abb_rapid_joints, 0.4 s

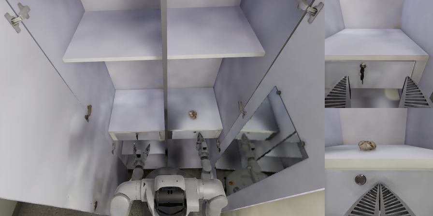R joints -94 -3 8 -88 4 14 9, 548 -294 -64, 98 1 -19, 1 -100 0, 0. L joints 120 18 6 -140 -14 20 19, 422 214 17, 91 1 -41, 1 -100 0, 119. Camera -144 10 1375, 57 2 -82, -1 -100 -3
T_ROB_R: MoveAbsJ [-93.7,-2.5,8.0,-88.1,4.5,14.3,8.6], vmax, fine, tool0;
T_ROB_R: g_MoveTo 0.0;
T_ROB_L: MoveAbsJ [120.2,18.0,6.3,-139.6,-13.8,20.2,18.8], vmax, fine, tool0;
T_ROB_L: g_MoveTo 119.0;

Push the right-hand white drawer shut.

T_ROB_R: MoveAbsJ [-101.2,-2.3,8.6,-99.4,5.0,8.1,8.5], vmax, fine, tool0;
T_ROB_R: g_MoveTo 22.1;
T_ROB_L: g_MoveTo 120.0;
